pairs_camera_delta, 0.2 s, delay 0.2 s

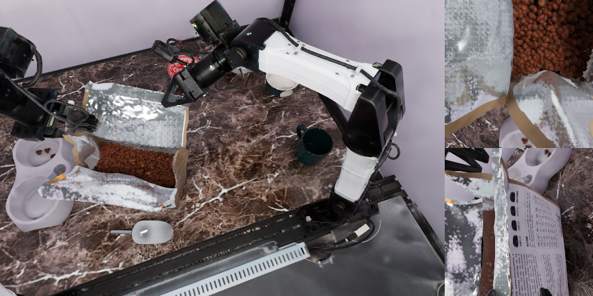R -119 -108 640, -80 50 33, 14 -37 92, 31. L -343 -41 622, 16 30 94, -15 95 -28, 28. Camera 790, 1 -44 -90

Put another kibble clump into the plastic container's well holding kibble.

R: position x=-1 y=+2 z=-1 rotation rx=+0.2 ry=-0.2 rz=-0.3 grip=-1 | L: position x=+53 y=+11 z=-39 rotation rx=+3.5 ry=+1.9 rz=-1.4 grip=+1
